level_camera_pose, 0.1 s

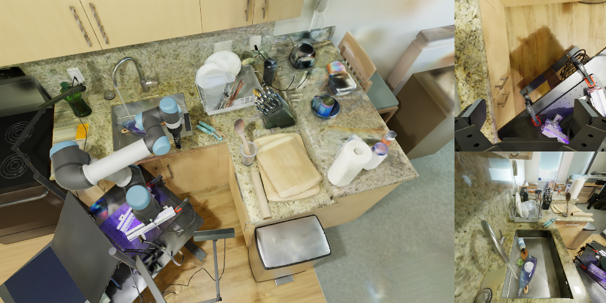R -255 1286 823, 1 100 0, 18 -1 -98, 85. Camera 1592, 0 86 51, 100 0 0
R436822456501600500518499402085

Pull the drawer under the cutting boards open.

R449831459507600496534493406085
